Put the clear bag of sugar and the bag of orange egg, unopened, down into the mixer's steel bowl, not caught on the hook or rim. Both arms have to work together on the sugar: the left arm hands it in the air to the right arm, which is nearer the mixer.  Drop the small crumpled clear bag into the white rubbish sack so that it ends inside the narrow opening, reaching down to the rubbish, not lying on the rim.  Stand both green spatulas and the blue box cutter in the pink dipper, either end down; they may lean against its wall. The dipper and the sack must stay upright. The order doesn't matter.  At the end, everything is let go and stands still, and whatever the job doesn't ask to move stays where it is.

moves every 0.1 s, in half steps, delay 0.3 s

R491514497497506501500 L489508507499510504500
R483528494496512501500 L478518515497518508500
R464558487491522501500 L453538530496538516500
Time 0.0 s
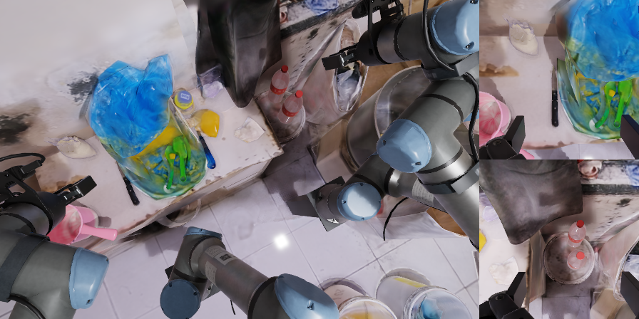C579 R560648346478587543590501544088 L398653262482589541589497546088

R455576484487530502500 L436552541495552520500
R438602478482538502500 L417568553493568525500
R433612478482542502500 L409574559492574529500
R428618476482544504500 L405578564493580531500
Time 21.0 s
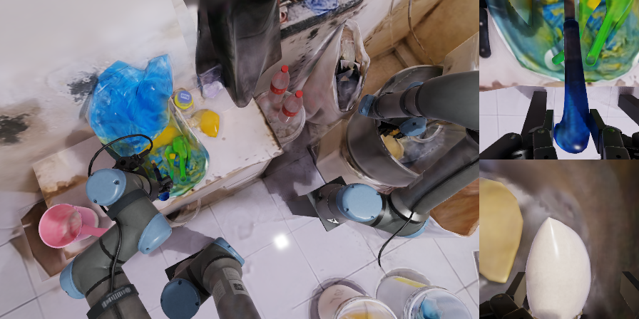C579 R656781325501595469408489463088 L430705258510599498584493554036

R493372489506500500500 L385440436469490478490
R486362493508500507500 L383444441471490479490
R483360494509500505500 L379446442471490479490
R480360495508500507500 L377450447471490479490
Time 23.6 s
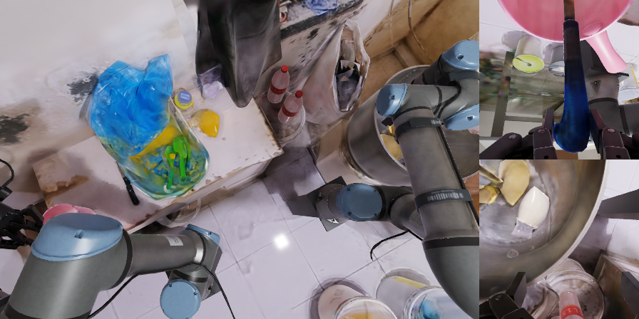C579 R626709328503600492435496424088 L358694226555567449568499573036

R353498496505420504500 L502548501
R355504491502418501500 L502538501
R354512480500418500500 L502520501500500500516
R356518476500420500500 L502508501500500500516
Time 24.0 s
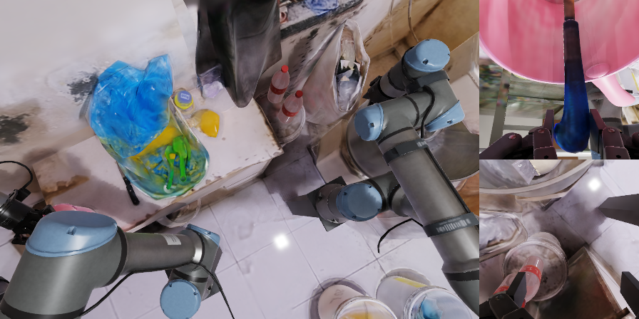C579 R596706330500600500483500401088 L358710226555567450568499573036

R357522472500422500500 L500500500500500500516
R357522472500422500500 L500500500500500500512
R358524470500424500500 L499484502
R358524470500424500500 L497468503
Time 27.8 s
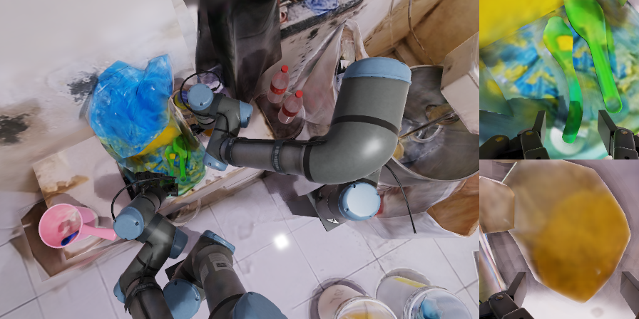C579 R469752329500600500591500541088 L429739275503589545600499495052

R493502519 L501520504500500500460
R494500517 L501508503500500500460
R496500511500500500460 L500500500500500500460
R500500506500500500460 L500498500500500500465
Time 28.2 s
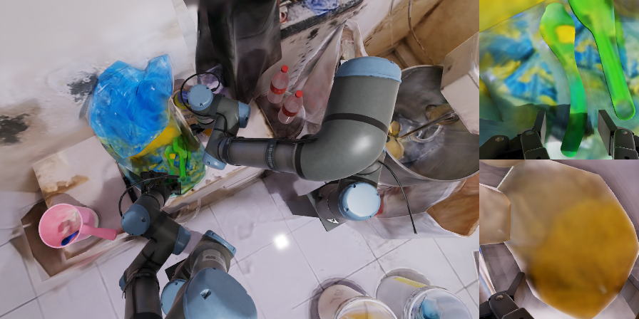C579 R469755331500600500591500541088 L430747276503589545600499495051

R501500503500500500460 L499484496500500500470
R502500501501500498460 L499470491500500500470
R502492501501500498460 L492432480499500502470
R502484501501500498460 L489406471
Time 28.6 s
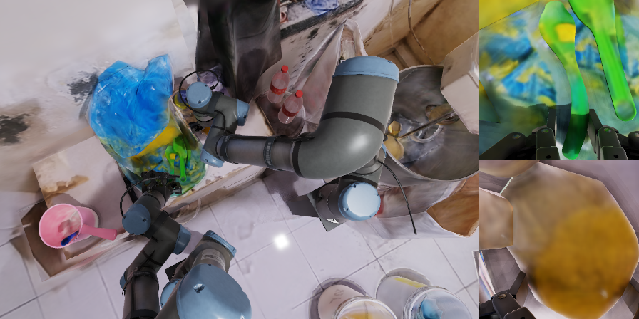C579 R468755332500600500591500541085 L430748276503589545600499495031

R503476499511502504490 L464384451489492496490
R498470499522502510490 L445386440477484487490
R501466496540504519490 L419392429464478483490
R502464494551504523490 L414400427460478481490
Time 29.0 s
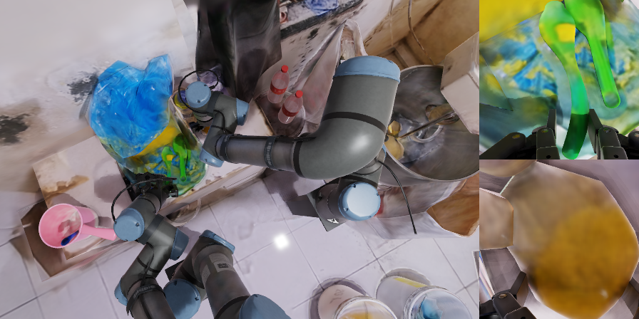C579 R468753332501600501591499541085 L428733271503590543600498496031

R506460489559506525490 L406406424456476480490
R508458490561506526490 L405408426457474478490
R535438472555524520490 L401412426455474478490
R561420454548540513490 L398414429455474478490
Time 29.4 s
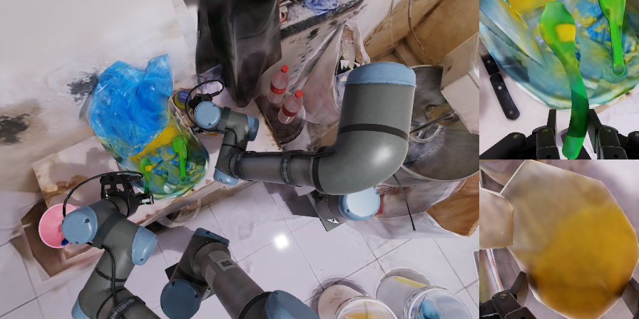C579 R469748332490596526592499539085 L415716259509597524599489510031

R573412445537546509490 L393420432455474478490
R567422450533540510490 L388422434454474479490
R550446462523528506490 L380432438456474480490
R533462474517520506490 L376436443456476480490
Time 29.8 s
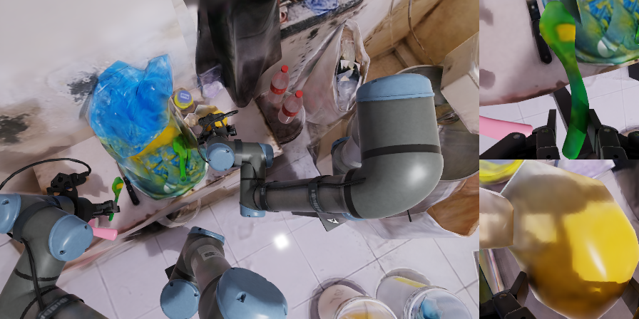C579 R476737326489581558598498522084 L397700246521598498593481530031

R515482488508510503490 L370446449457474478490
R504490495 L366450454455474478490
L372460459459476479490
L384464463462478480490
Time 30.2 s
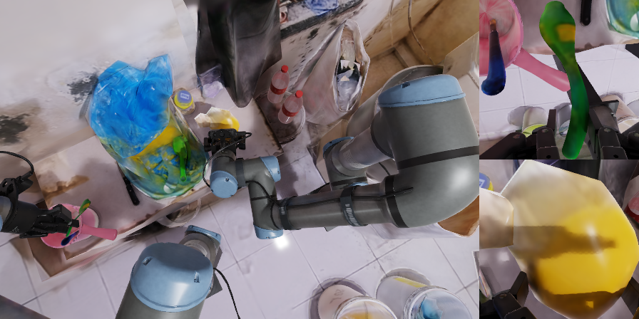C579 R485727319498571571600500503084 L373685234538588473583481552031

L414474473473484486490
L437482482480488491490
L472492490491496497490
L487496495
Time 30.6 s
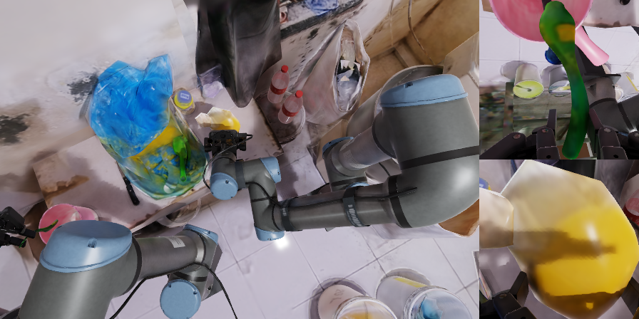C579 R485727319498570571600500503084 L353679227552576460573485566031

hold
hold
hold
R516494502500506500490 L500512500
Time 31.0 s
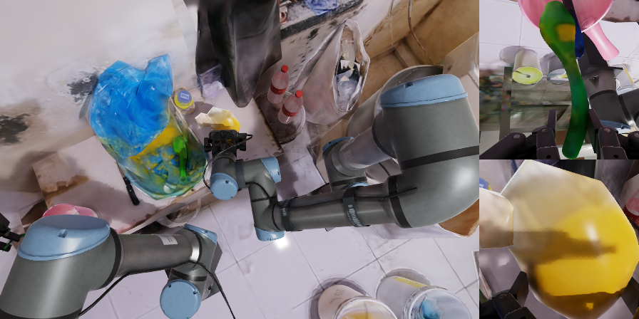C579 R485727319498570571600500503084 L348678226555572457571487570031

R533488501500512500490 L500524500
R567476503500528500490 L500552500
R590468503500538500490 L500570500
R615458505500548500490 L500600500
R630454506498552499490 L500616500
R638450507498556499490 L502618501
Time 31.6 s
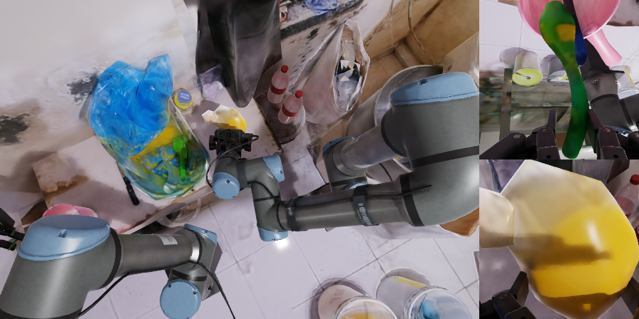C579 R493724319506570571600500492084 L348683226555572457571487570031

R638452505500558500490 L503606499
R638456505500556500490 L500584500
R638460505500556500490 L500570500
R640464506499558502490 L500550500
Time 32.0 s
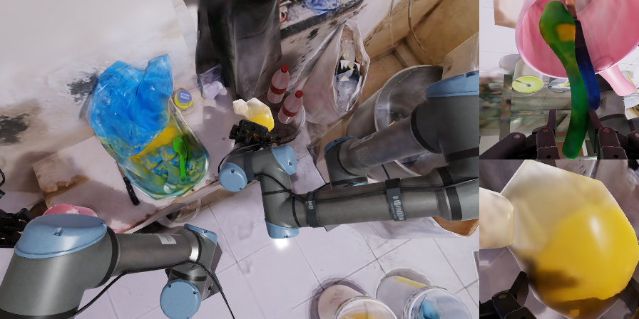C579 R517716320529570565592499460084 L348703226555572457571488570031

R641468504499560502490 L503540499
R643472504499566502490 L500520500500498500514
R643476504499572502490 L500510500500498500514
R643480504501576503490 L500502500500498500514
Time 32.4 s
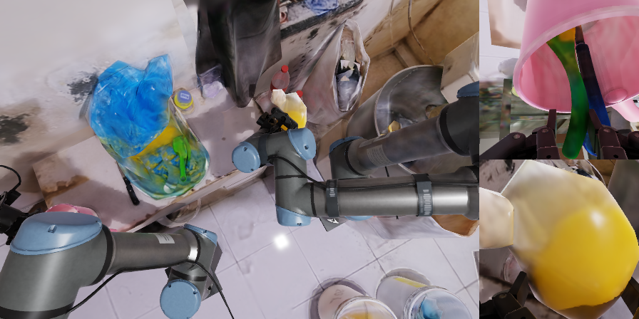C579 R542709321550571550571500430084 L348715226555572457571487570031

R644484502501576504490 L499502497500500500510
R642488502499574504490 L498486499
R644492501499576504490 L496470501
R644496496499576504490 L492432506
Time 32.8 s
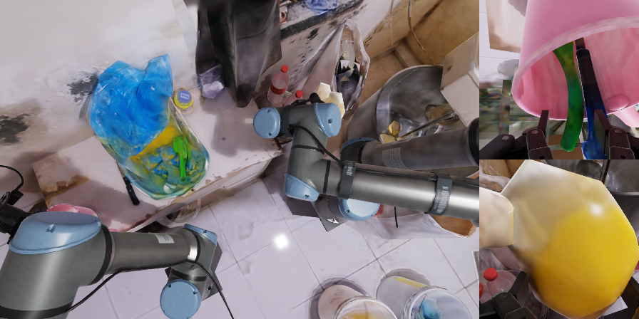C579 R572704322567572520528501404084 L348717226555572458570488570045

R642498494499578504490 L488408509
R641502487501576503490 L498380516
R640506484501576503490 L511370523
R638512475506568502490 L556402539517506511500
